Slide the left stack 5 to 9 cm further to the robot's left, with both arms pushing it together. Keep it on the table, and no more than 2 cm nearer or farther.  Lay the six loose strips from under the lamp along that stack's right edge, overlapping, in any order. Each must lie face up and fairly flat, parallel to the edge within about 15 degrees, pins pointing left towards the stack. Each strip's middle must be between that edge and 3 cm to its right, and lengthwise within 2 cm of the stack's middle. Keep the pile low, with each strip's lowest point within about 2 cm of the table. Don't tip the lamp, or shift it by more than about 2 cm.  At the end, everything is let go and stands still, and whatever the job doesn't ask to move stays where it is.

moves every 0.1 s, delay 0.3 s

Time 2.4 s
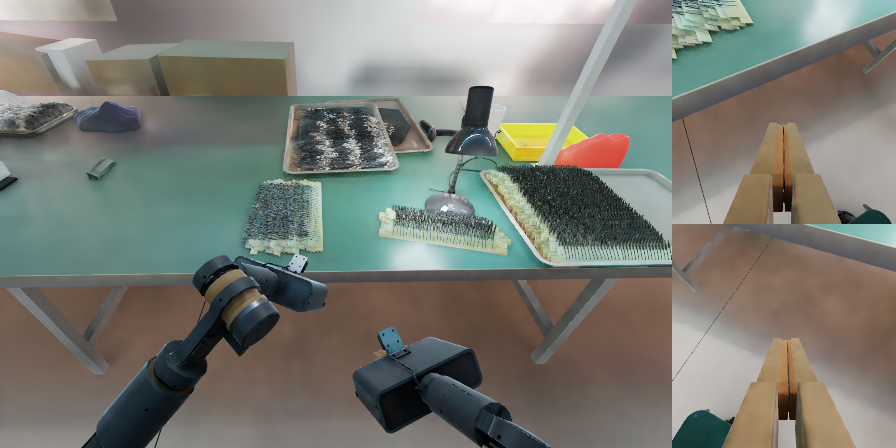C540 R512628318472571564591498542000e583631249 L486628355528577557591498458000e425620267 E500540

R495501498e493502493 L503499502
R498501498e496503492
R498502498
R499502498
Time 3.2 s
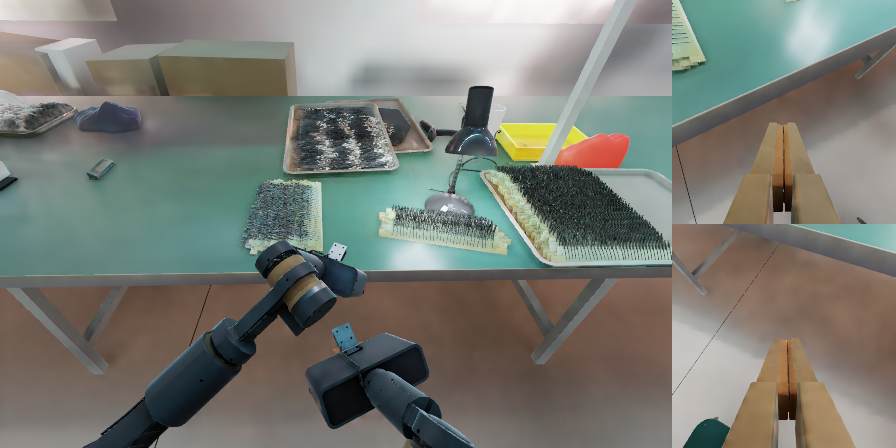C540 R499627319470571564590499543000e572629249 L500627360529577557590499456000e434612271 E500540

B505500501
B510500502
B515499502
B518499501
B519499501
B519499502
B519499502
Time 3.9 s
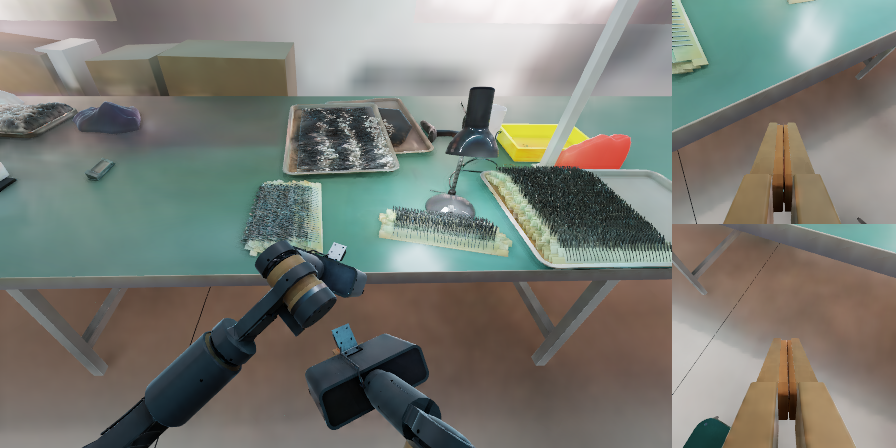C540 R499628319470571564590499543000e572629249 L500627361529577557590499456000e434612271 E500540

B520499502
B520499502
B520499502
B520499502
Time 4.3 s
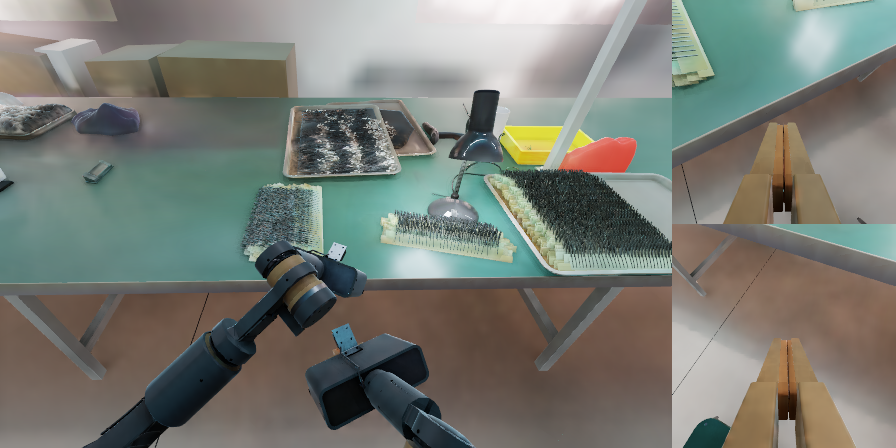C540 R499628319470571564590499543000e572629249 L500627361529577557590499456000e434612271 E500540

B519499502
B519499501
B519498501
B519498502
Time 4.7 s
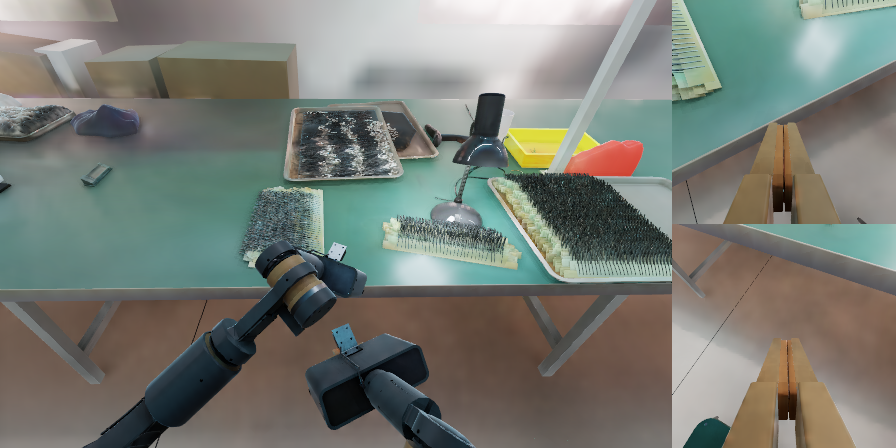C540 R499628319470571564590499543000e572629248 L500627361529577557590499456000e434612271 E500540

B520498502
B520499502
B520499502
B520499502
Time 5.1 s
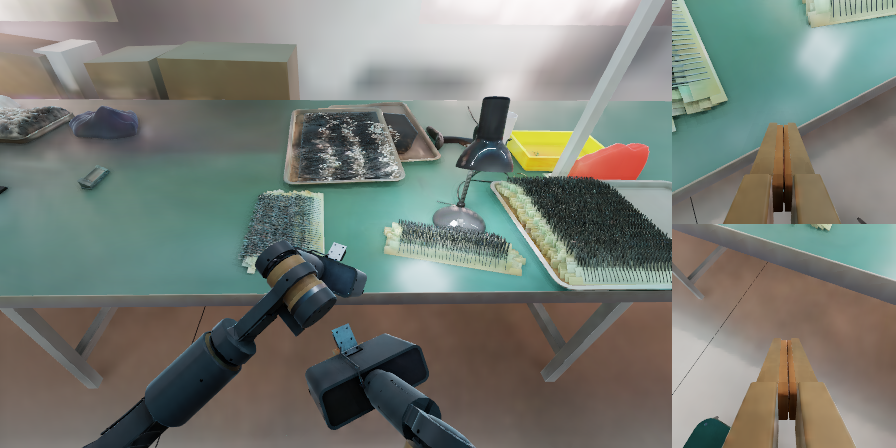C540 R499628319470571564590499543000e572629249 L500627361529577557590499456000e434612271 E500540

B519499502
B519499502
B519499502
B519499501
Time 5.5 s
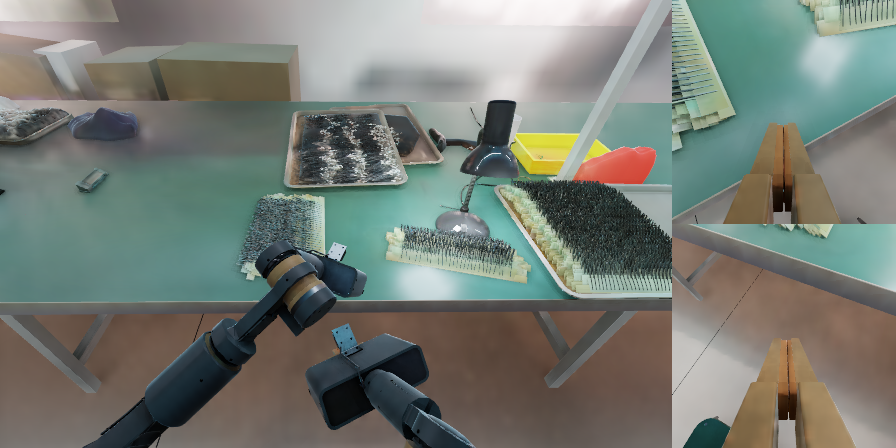C540 R499628319470571564590499543000e572629248 L500627361529577557590499456000e434612271 E500540

B520499501
B520499502
B520498502
B520498502
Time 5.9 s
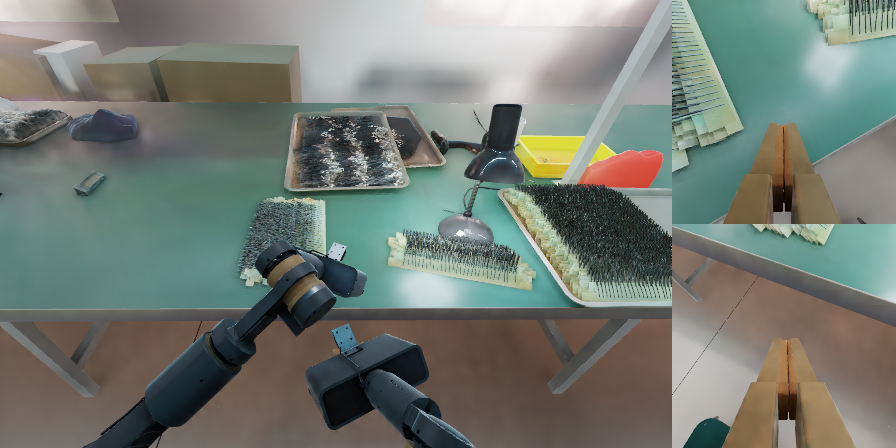C540 R499628319470571564590499543000e572629249 L500627361529576557590499456000e434612271 E500540

B519498502
B519499502
B519499502
B519499502
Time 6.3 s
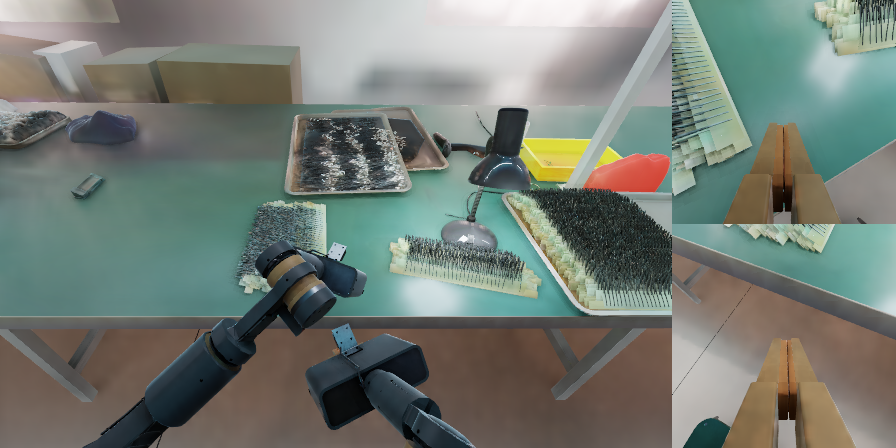C540 R499628319470571564590499543000e572629248 L500627361529576557590499456000e434612271 E500540

B520499502
B520499501
B520499501
B520499502
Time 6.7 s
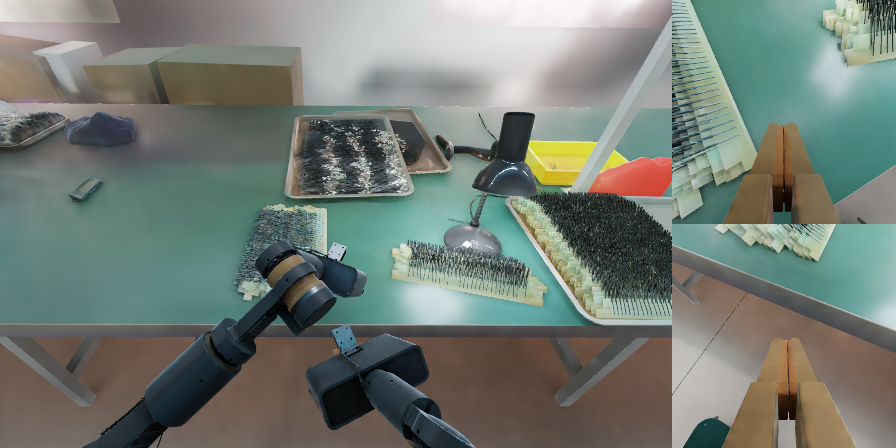C540 R499628319470571564590499543000e572629248 L500627361529576557590499456000e434612271 E500540

B519499502
B519499502
B519499502
B519499502
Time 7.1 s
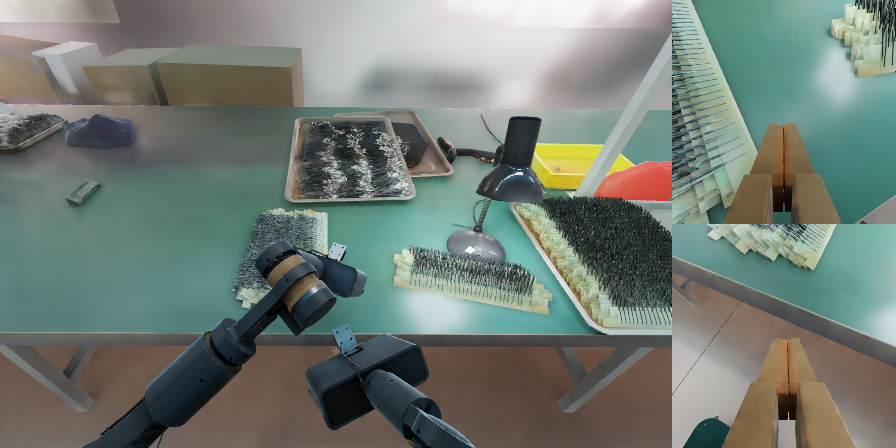C540 R499628319470571564590499543000e572629248 L500627361529576557590499456000e434612271 E500540

B520499502
B520499502
B520499502
B519499502
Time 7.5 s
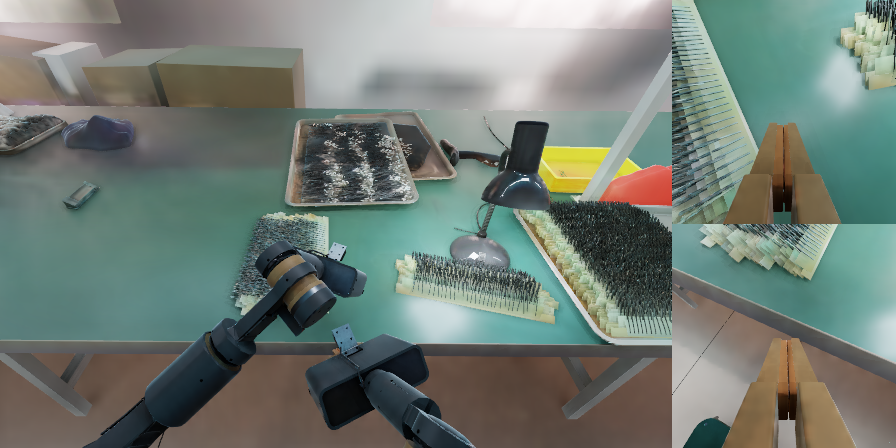C540 R499628319470571564590499543000e572629248 L500627361529576557590499456000e434612271 E500540

B519499501
B519499501
B519499502
B520499502
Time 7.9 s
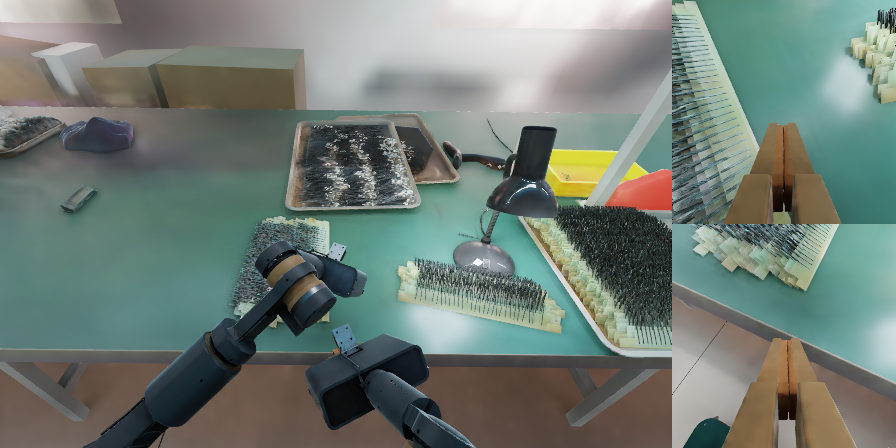C540 R499628319470571564590499543000e572629248 L500627361529576557590499456000e434612271 E500540

B520499502
B520499502
B520499502
B519499502
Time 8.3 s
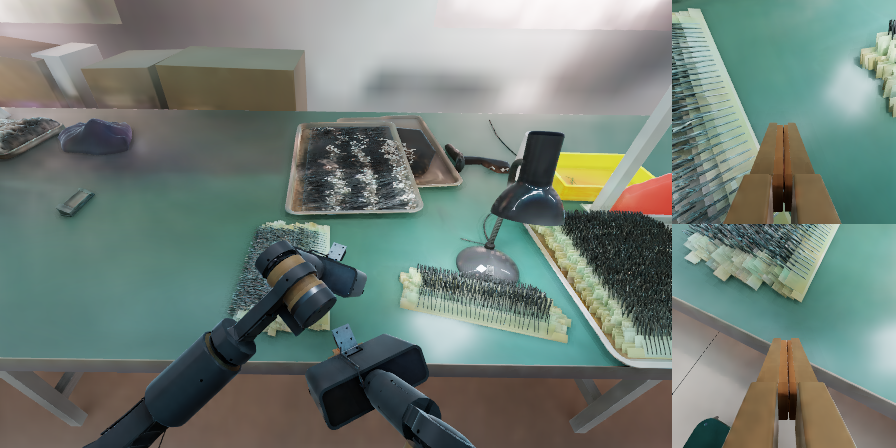C540 R499628319470571564590499543000e572629248 L500627361529576557590499456000e434612271 E500540

B519499502
B519499501
B519499501
B520499502
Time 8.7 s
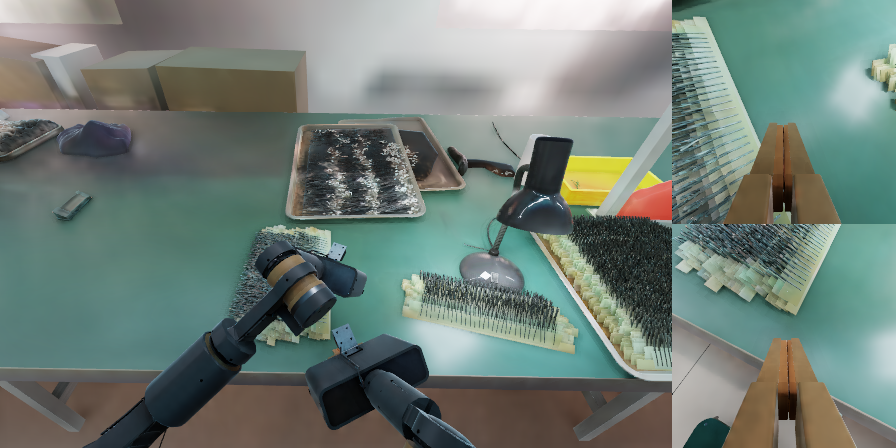C540 R499628319470571564590499543000e572629248 L500627361529576557590499456000e434612271 E500540

B520499502
B520499502
B519499502
B519499502
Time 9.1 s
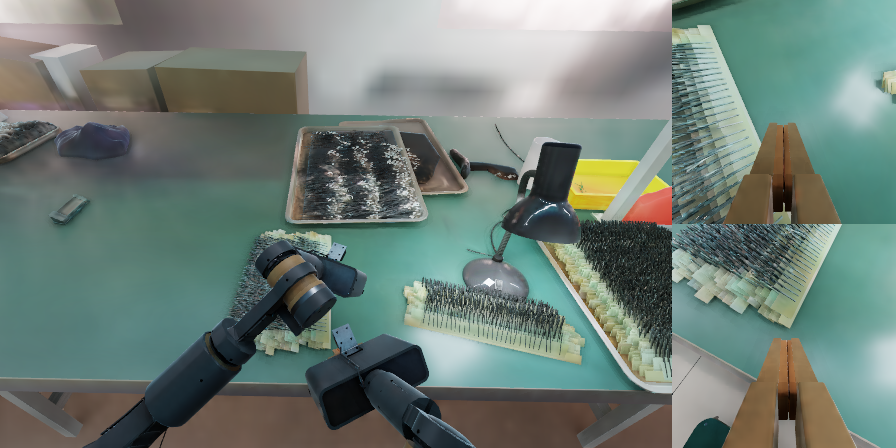C540 R499628319470571564590499543000e572629248 L500627361529576557590499456000e434612271 E500540

B519500502
B519500502
B520500502
B520500502
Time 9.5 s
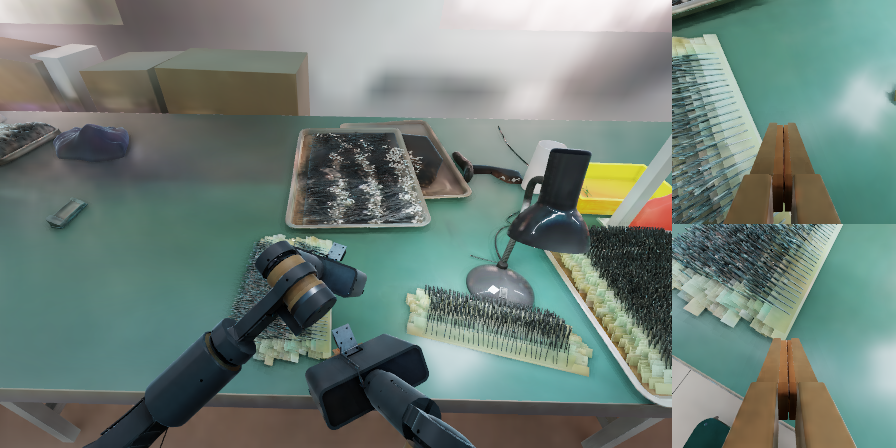C540 R499628319470571564590499543000e572629249 L500627361529576557590499456000e434612271 E500540

B520500502
B520500501
B519500501
B519500502
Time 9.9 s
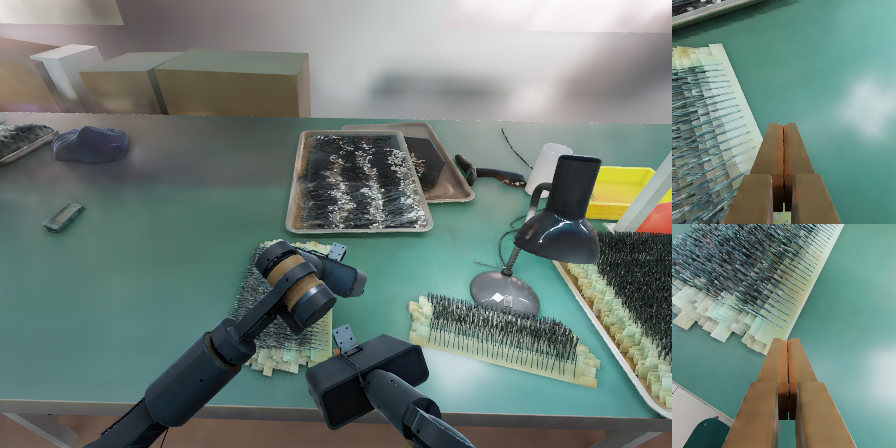C540 R499628319470571564590499543000e572629248 L500627361529576557590499456000e434612271 E500540

B519500502
B520500502
B520500502
B520500502
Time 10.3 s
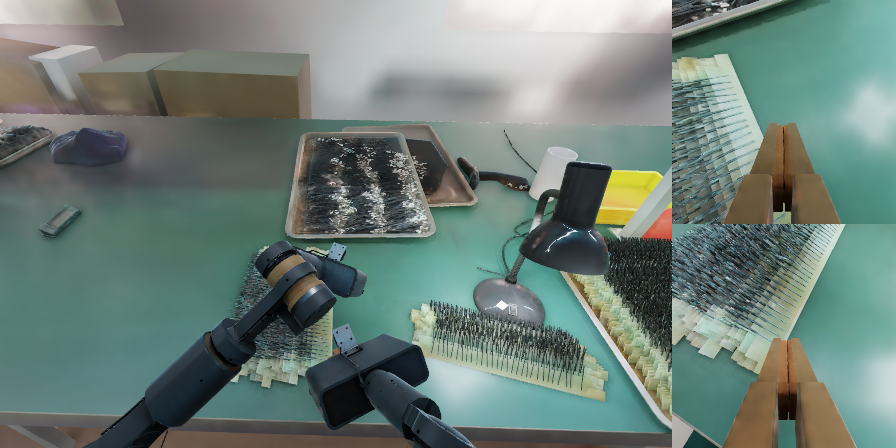C540 R499628319470571564590499543000e572629249 L500627361529576557590499456000e434612271 E500540

B520500502
B519500501
B519500501
B519500502
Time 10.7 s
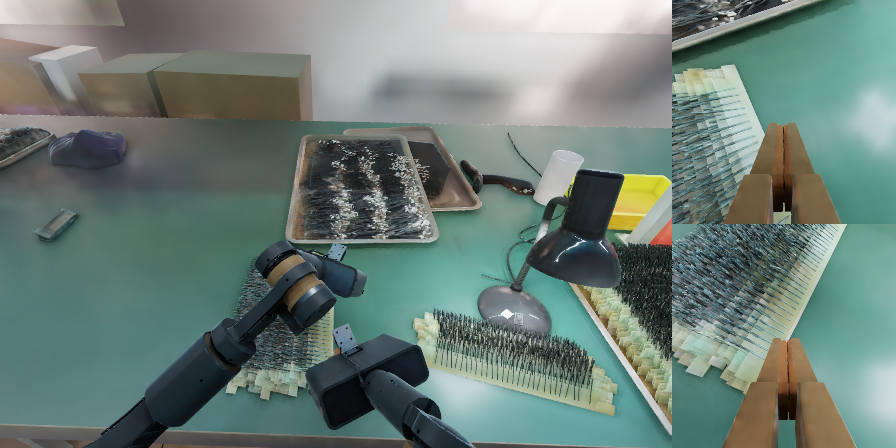C540 R499628319470571564590499543000e572629248 L500627361529576557590499456000e434612271 E500540

B519500502
B520500502
B515500501
B510500501
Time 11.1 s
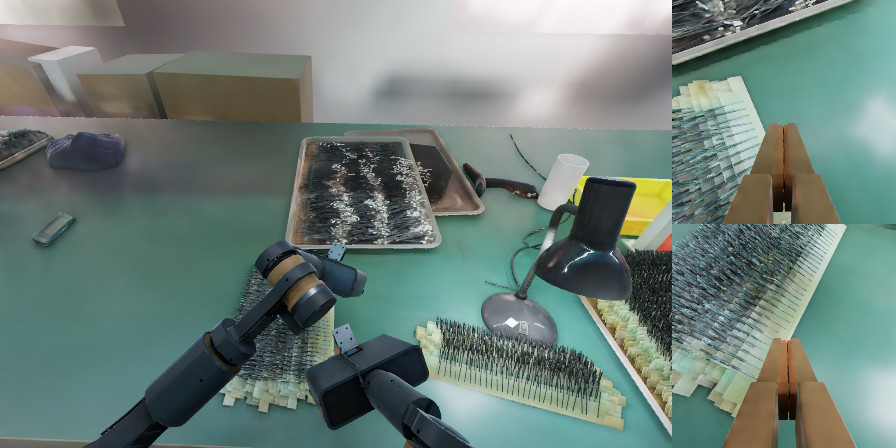C540 R499628319470571564590499543000e572629248 L500627361529576557590499456000e434612270 E500540

B505501500
hold
hold
hold
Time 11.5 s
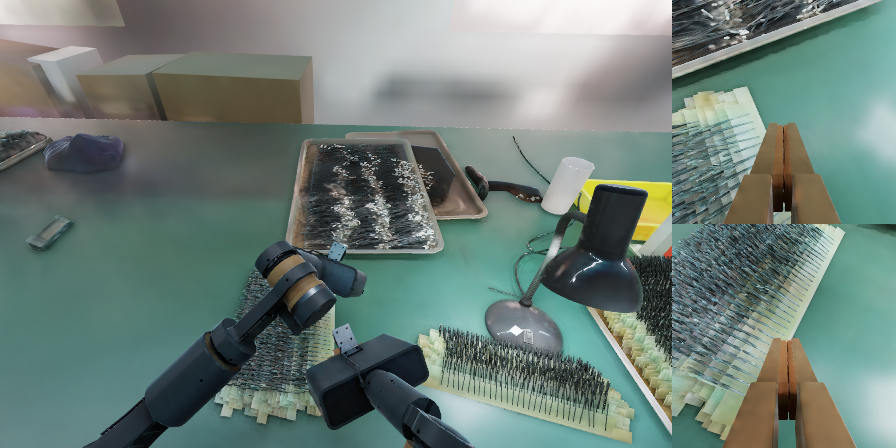C540 R499628319470571564590499543000e572629248 L500627361529576557590499456000e434613270 E500540

R499506503 L498506504
R498512506 L496512507
R497521509 L494520508
R497527510e503507487 L494527509500500501500
R499524505e501507484 L495524505
R500519500 L498518501
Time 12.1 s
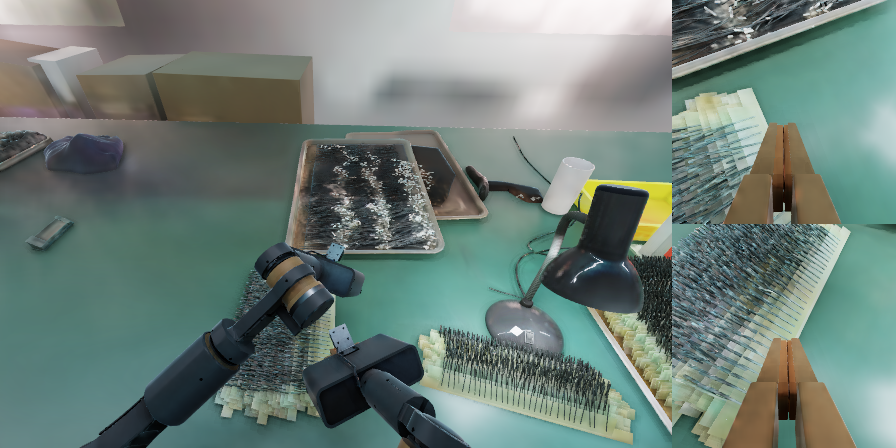C540 R497630321469570564590499544000e572630248 L499630363529576558590499456000e433613271 E500540

R500510500 L500510500
R500503500 L499503499
hold
hold
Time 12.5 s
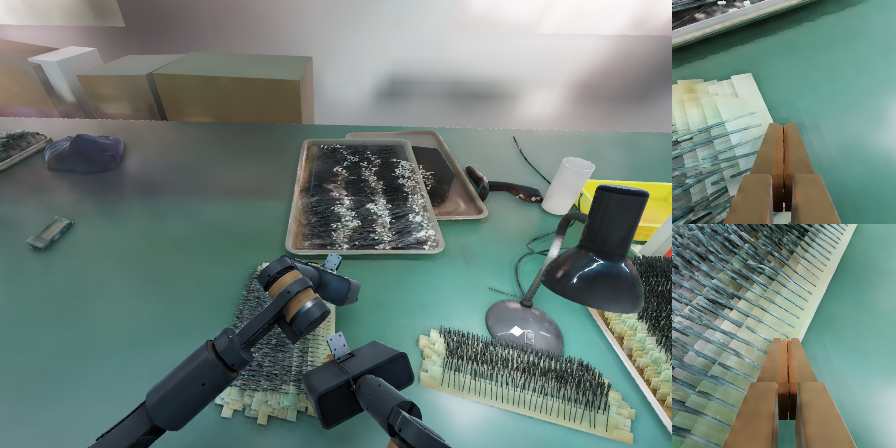C540 R496639323469571564590499544000e574632244 L498639365529576558590499456000e431615269 E500540

hold
R500501500 L500501500
R500502500 L500503500
R500502500 L500503500
R500503500 L500503500
R500500500 L500500500
R500500500 L500500500
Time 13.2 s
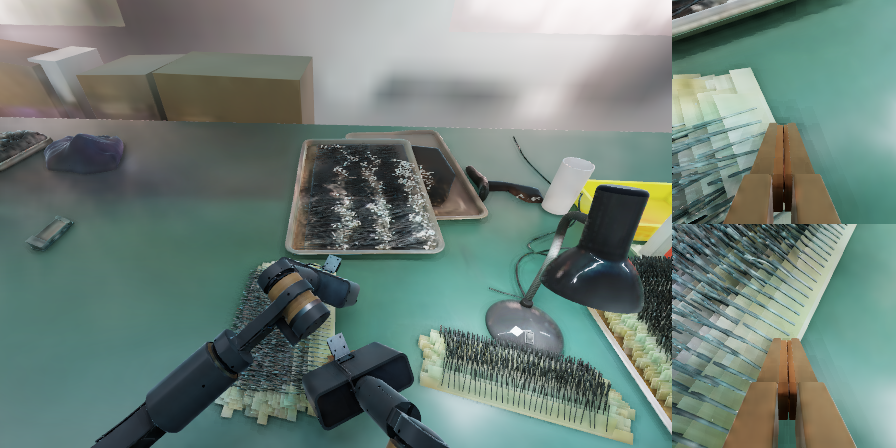C540 R496640323469571564590499544000e574632243 L498639365529576558590499456000e430616269 E500540

hold
R500500499
R501499499
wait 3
R498500500 L498500500
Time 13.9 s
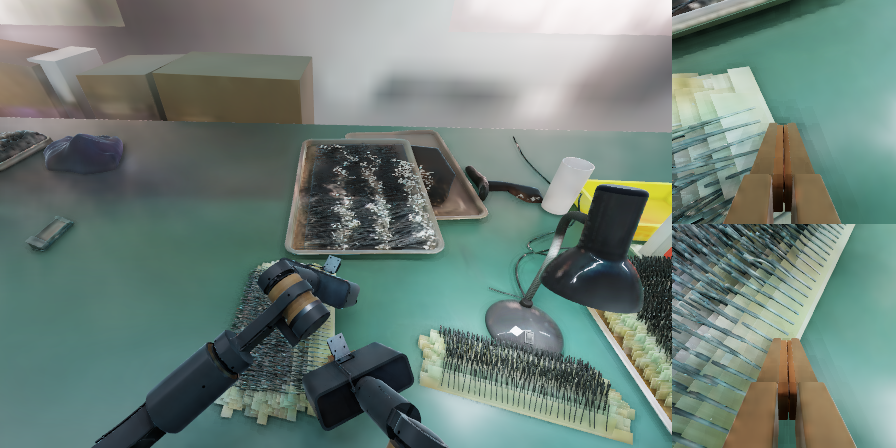C540 R496640323469571564590499544000e574632243 L498640365529576558590499456000e430616269 E500540

R496500499 L496500500
R494500499 L494501499
R493500499 L493501499
R491499499 L491501499
R488499498e487498495 L488501499
R487499498e486498494 L487501498
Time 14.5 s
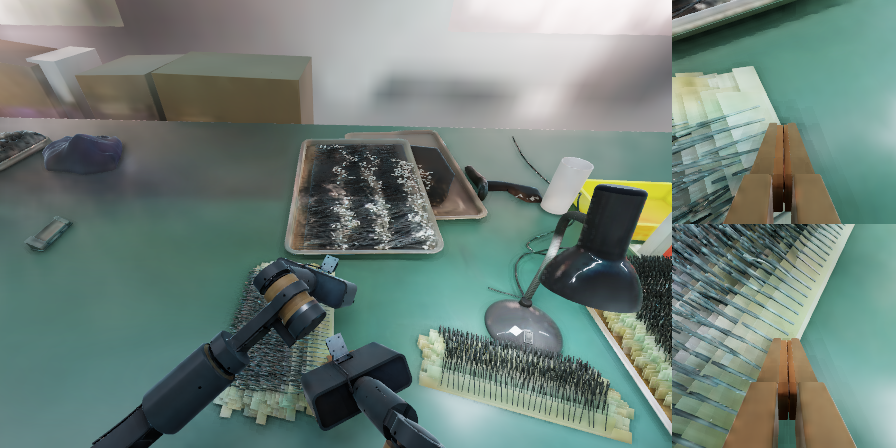C540 R496640323470570564590498543000e573632243 L496640365529576558590500456000e429617269 E500540

R474501494e478496491 L488501498
R482500496 L488500499
R488500498 L487500499
R488499498 L487500499
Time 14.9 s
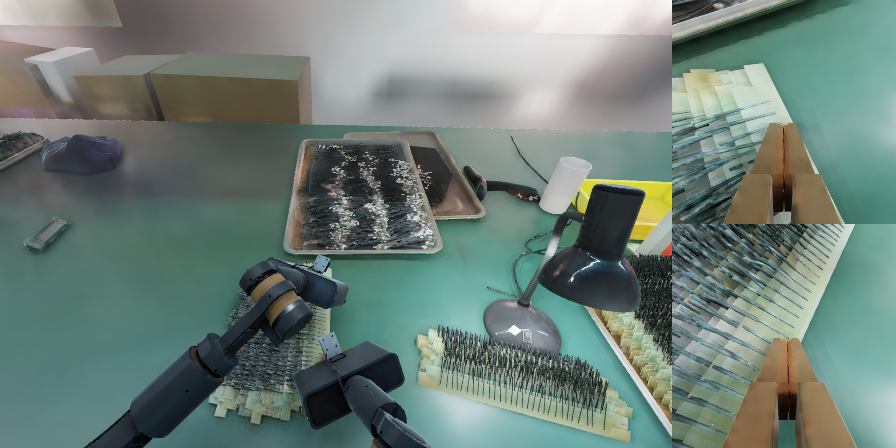C540 R492639323470570565590498543000e570631243 L492639364529576558590499456000e426618268 E500540

R479503495e485496496 L487500499
R484499498 L487500498
R487499498 L487500498
R487499497 L487501499
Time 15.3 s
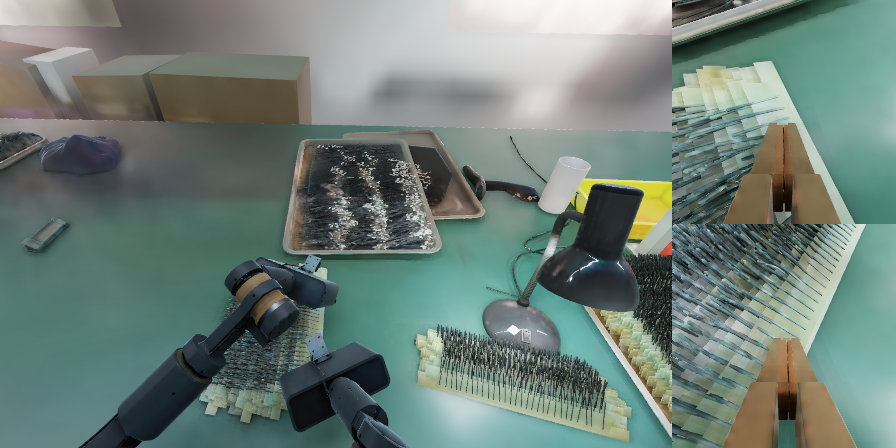C540 R487639322471570565590498543000e565630242 L487638364529576558590499456000e424620268 E500540

R478501494e485495496 L486500499
R483498497 L486500498
R486499497 L487501498
R478500495e485494496 L487501499
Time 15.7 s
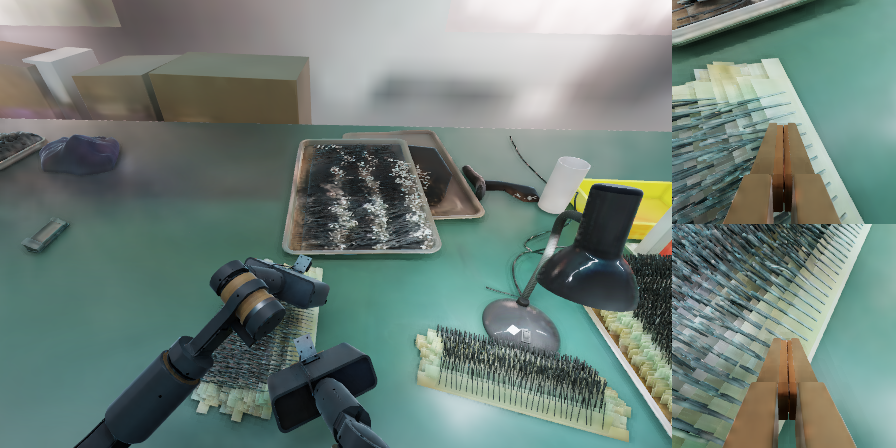C540 R482639322471570565590498543000e561628241 L483638363530576558590499456000e421621267 E500540

R470497491499498503500e481493495 L485501498
R480497495 L486500498
R487500498 L486500498
R487500499 L486501499
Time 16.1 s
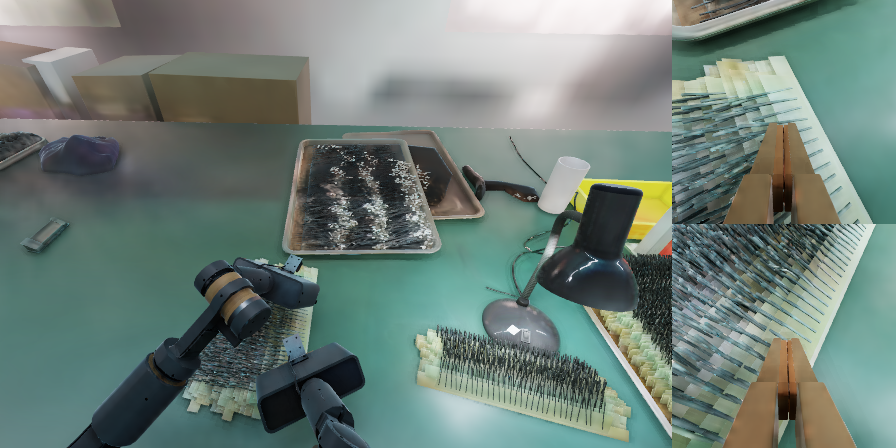C540 R477638321470570564590498543000e557626240 L478637363530576558590499456000e418623266 E500540

R488500498 L486501499
R487499498 L486500498
R487498498e487494495 L486500498
R486500496e487495493 L491501499
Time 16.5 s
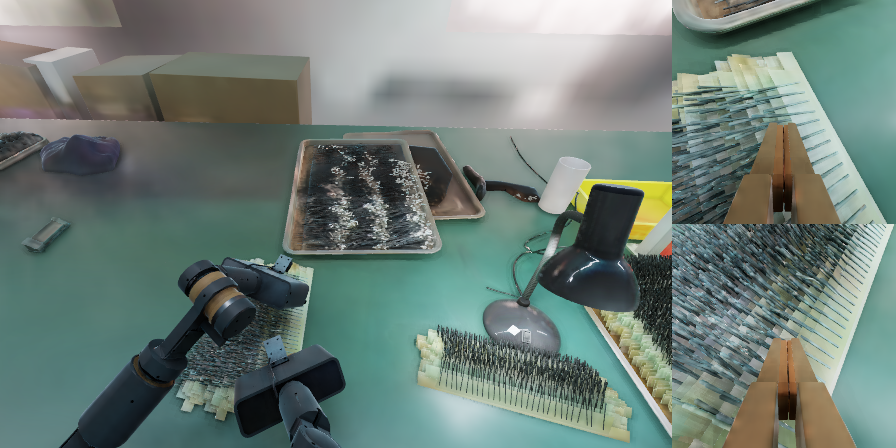C540 R471637320470570565590499543000e552624240 L473637362530576558590499456000e415624266 E500540

R495498498 L496499499
R500495499 L499496499
R501490500 L501490500
R502485501 L503485501
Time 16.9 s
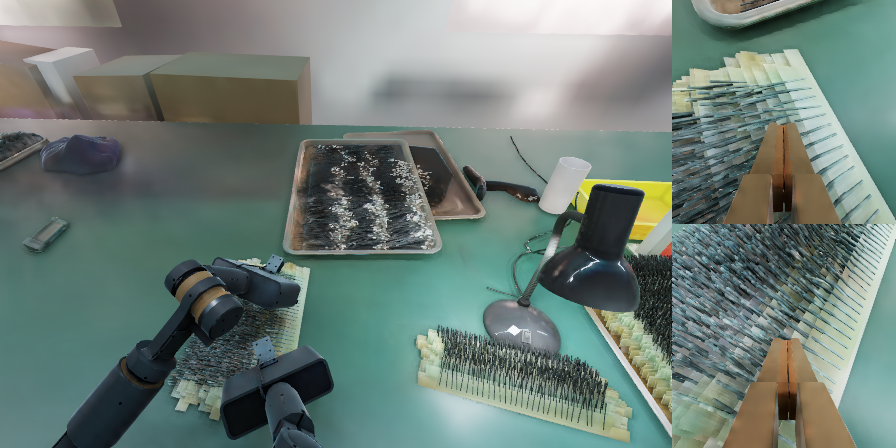C540 R468637320469570564590499544000e549622238 L470636362530576558590499456000e413624266 E500540

R506483501 L505482501
R507483501e494498497 L508482501
R504491501e494498495 L505490501
R500499499 L501498501
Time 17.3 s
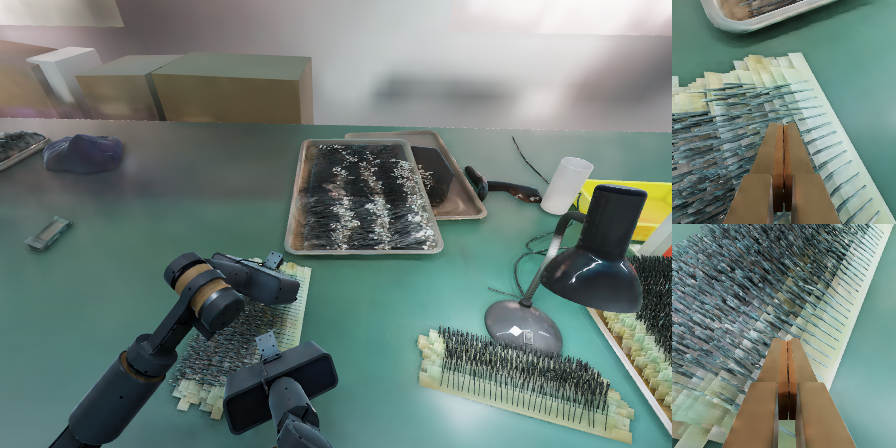C540 R470633320470571564590499543000e549622239 L470633362528577558590500456000e414623267 E500540

hold
R499502500
R500500500 L500500500
R500500500
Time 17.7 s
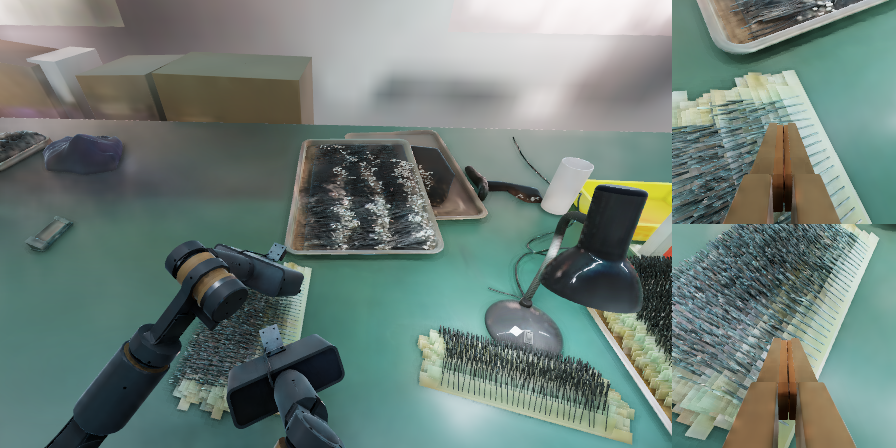C540 R471629320470571564590499543000e547622238 L471629362528576558590500456000e416621269 E500540

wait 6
R507499495500503500500 L495499492499505501540
R514497491500507500500 L490498485499510502540
R523496484500511500500 L484496477498516503540
R530495479501514500500 L480494470497522505540
R531495478501515500500 L481495470498523505540
R532496479500515500500 L484496471498522504530
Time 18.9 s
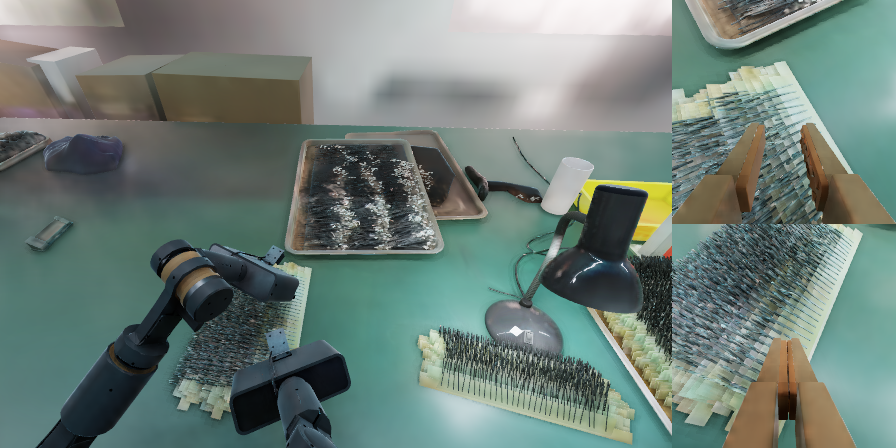C540 R476628317475570567593499536000e547622235 L470628357534578553584501446025e412621270 E500540

R533497481500515500500 L491498473497522504519
R534498483500515500500 L497499475497522505508
R534501486501516500500 L501500477498522505500
R535503488501516500500 L503501478498522504500
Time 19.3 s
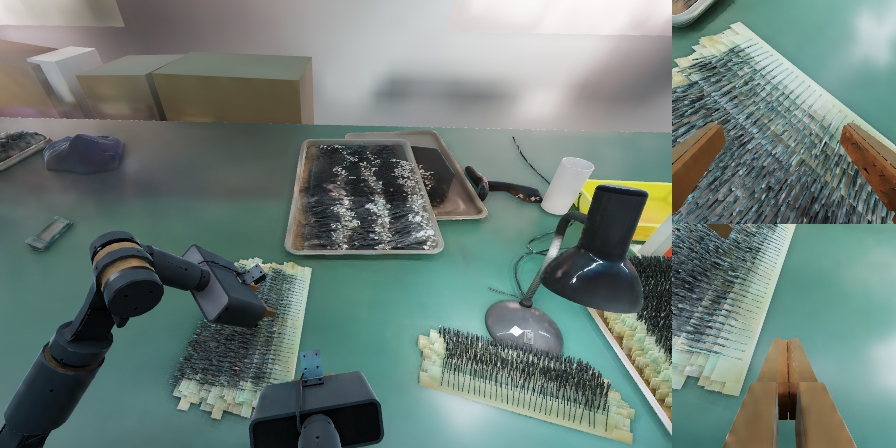C540 R491625308492569572599499513000e548625226 L464627343544583535559503419068e401621271 E500540

R537504490500516500500 L504501477497522505500
R538505491500517500500 L504501477497523505500e505491509
R529504493501513500500e502502489 L503501483498518503500e508494506
R520503495501509500500e501502491 L503500488498512502500
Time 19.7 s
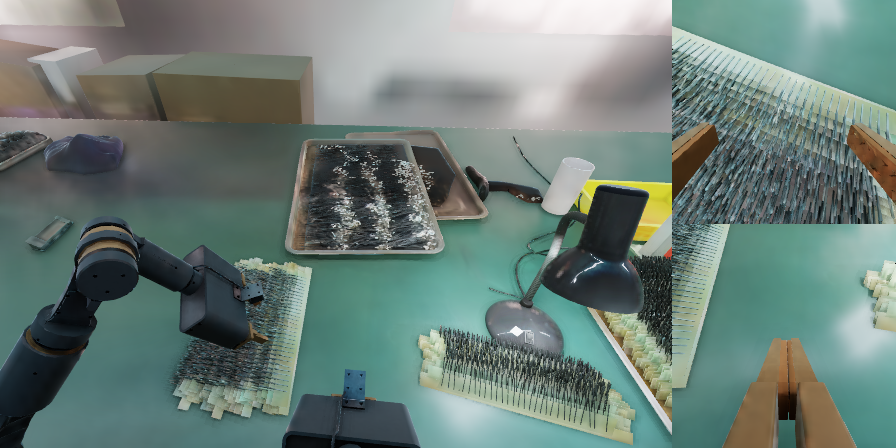C540 R507625302510568572599499488000e550627221 L464627332547587516528502404072e397618275 E500540

R510502497500505500500 L501500494499506501500
R502501500
hold
hold
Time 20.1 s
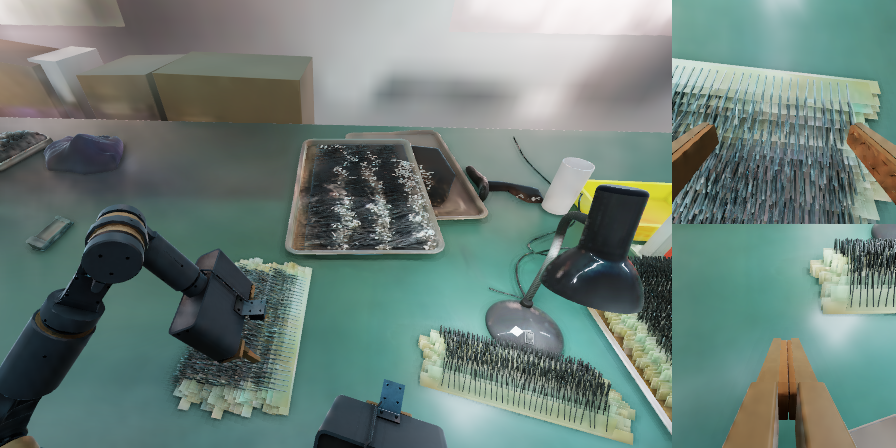C540 R518627300523567570595499470000e551628217 L465628325545590502504500400072e398615278 E500540

hold
B501495501
B501490501
B500485501
B500482501
B500481501
B500481501
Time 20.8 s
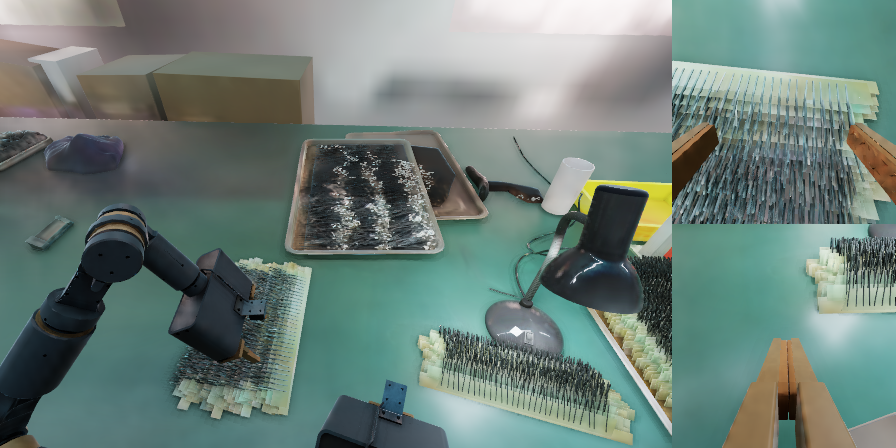C540 R519627300523567570595499469000e551628217 L465628325545590502504500400072e398615278 E500540

B500481501
B501481501
B501481501
B501481501
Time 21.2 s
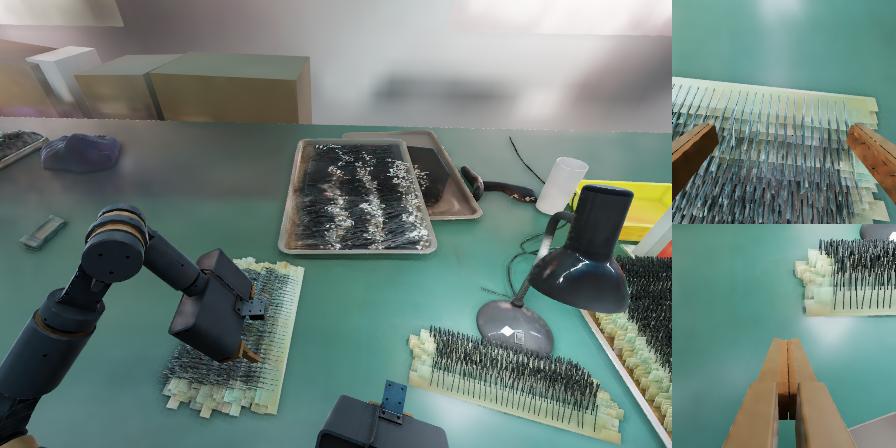C540 R519627300523567570595499469000e551628217 L465628325545590502504500400072e398615278 E500540

B500481501
B500481501
B500481501
B500481501
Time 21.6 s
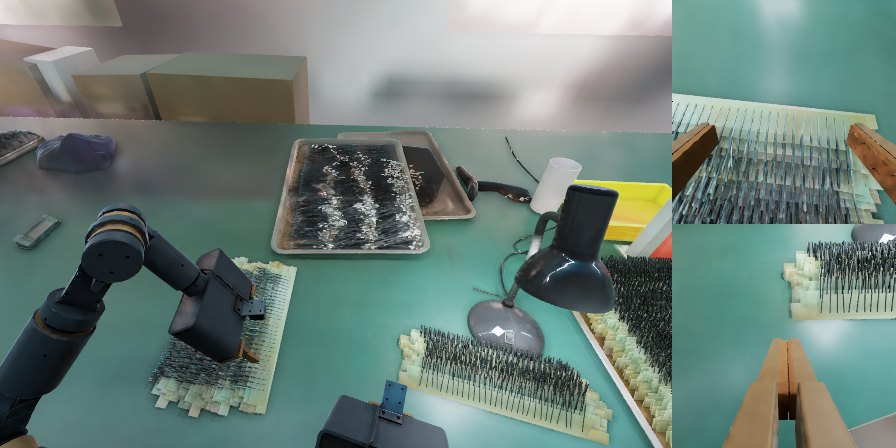C540 R519627300523567570595499469000e551628217 L465628325545590502504500400072e398615278 E500540

B500481501
B501481501
B501481501
B501481501
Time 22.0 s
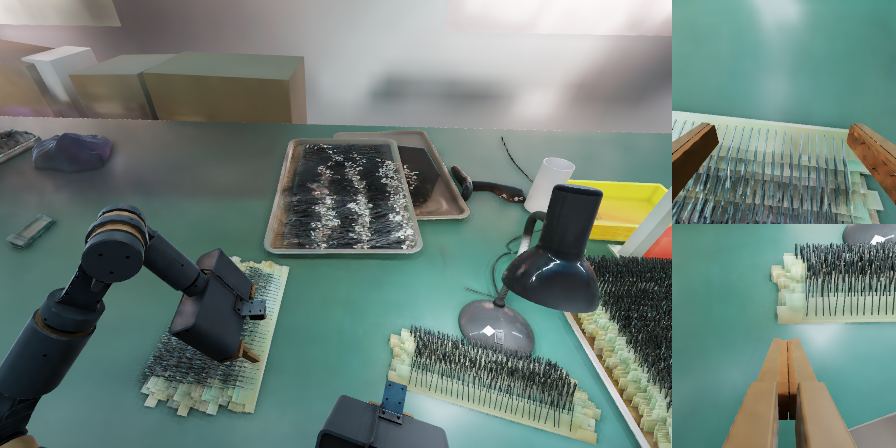C540 R519627300523567570595499469000e551628217 L465628325545590502504500400072e398615278 E500540

B500481501
B500481501
B500481501
B500482501
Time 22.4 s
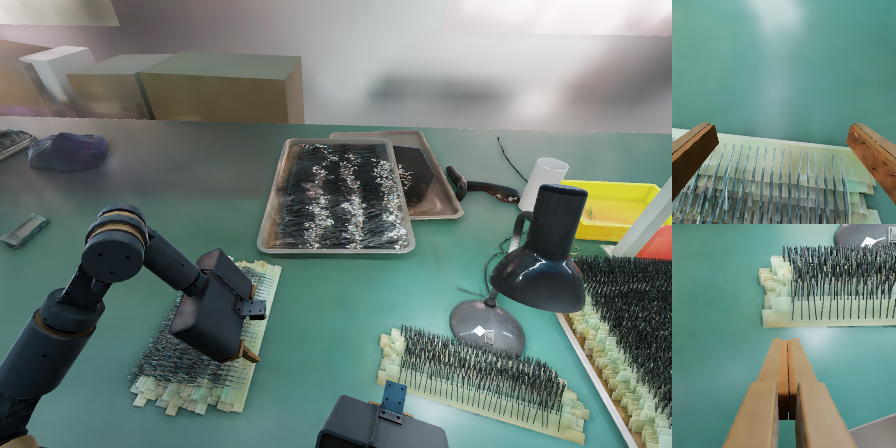C540 R519627300523567570595499469000e551628217 L465628325545590502504500400072e398615278 E500540

B500482501
B501482501
B501481501
B501481501
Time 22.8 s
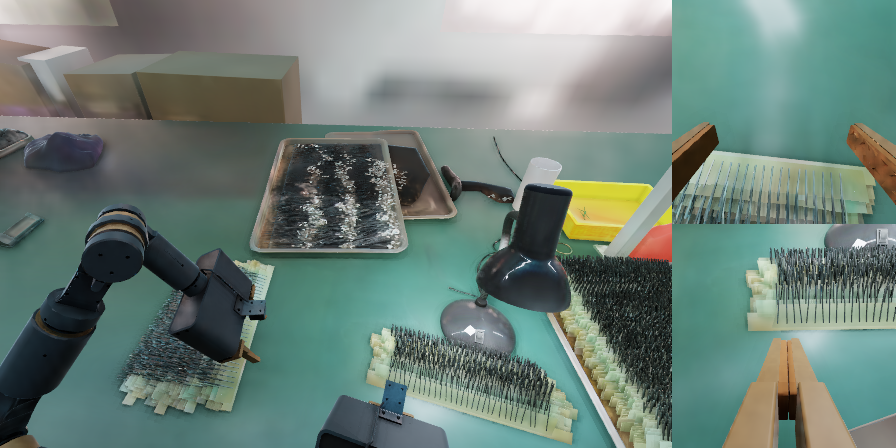C540 R519627300523567570595499469000e551628217 L465628325545590502504500400072e398615278 E500540

B500481501
B500481501
B500481501
B500481501
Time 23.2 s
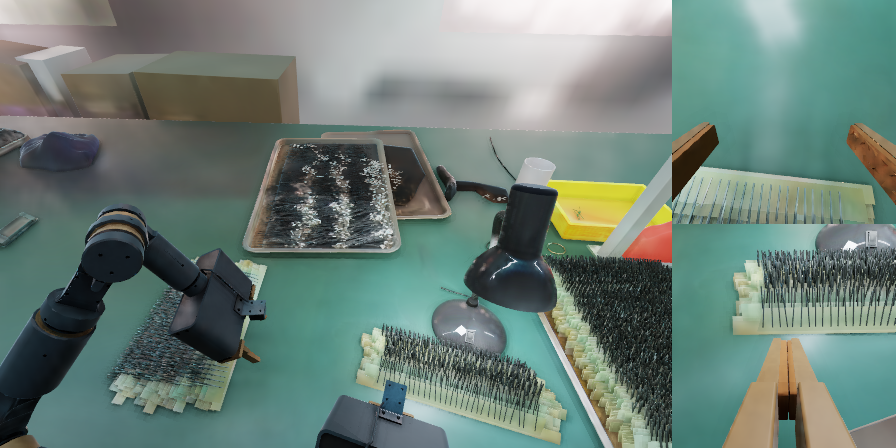C540 R519627300523567570595499469000e551628217 L465628325545590502504500400072e398615278 E500540

B500481501
B501481501
B501481501
B501481501
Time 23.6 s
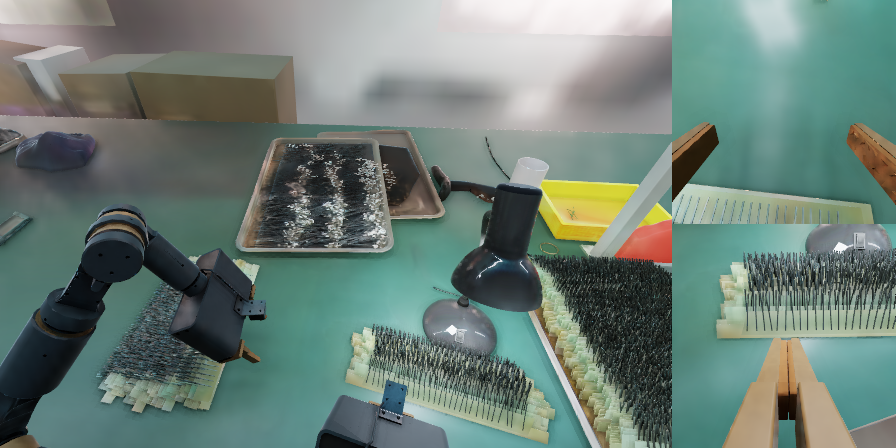C540 R519627300523567570595499469000e551628217 L465628325545590502504500400072e398615278 E500540

B500481501
B500481501
B500481501
B500481501
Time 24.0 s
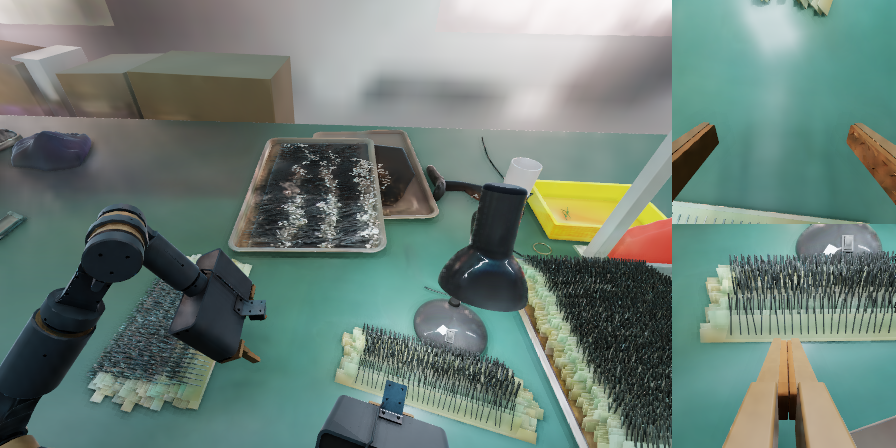C540 R519627300523567570595499469000e551628217 L465628325545590502504500400072e398615278 E500540

B500481501
B501481501
B501481501
B501481501
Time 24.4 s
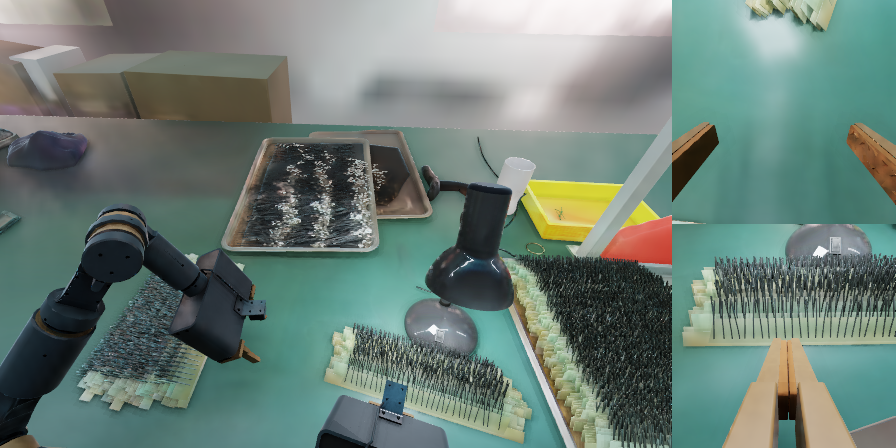C540 R519627300523567570595499469000e551628217 L465628325545590502504500400072e398615278 E500540

B500481501
B500481501
B500486501
B501491501
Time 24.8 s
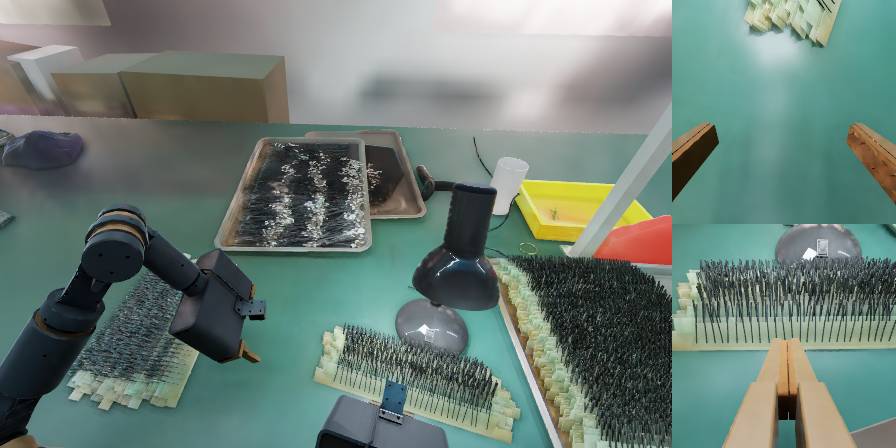C540 R519627300523567570595499469000e551628217 L465628325545590502504500400072e398615278 E500540

hold
hold
hold
hold
